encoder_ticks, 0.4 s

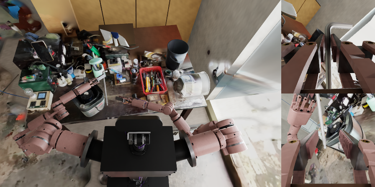R joints -80 101 65 -104 46 42 11, 336 130 323, 34 92 -16, 53 -33 -78, 39. L joints -71 -53 109 -140 0 11 -76, 454 235 407, 65 -76 -3, -52 -48 71, 10. Camera -200 3 1294, 51 -2 -86, 0 -100 2
1141,3196,2785,866,2577,2524,2175,39,1242,1441,3292,450,2049,2177,1184,10

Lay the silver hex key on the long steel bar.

889,3126,2759,741,2880,2347,2175,40,970,1418,3490,465,1815,2399,996,0
